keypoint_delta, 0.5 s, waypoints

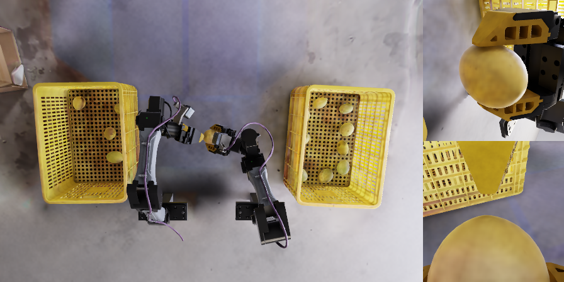R -4 1217 -155, -90 36 24, 27 2 96, 55. L -61 1173 -139, 82 53 -22, 51 -85 -13, 81. Camera 1500, 0 99 -14, 100 0 0

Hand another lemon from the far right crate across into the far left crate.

R500496500501499507498497495 L500500500498504500503496501
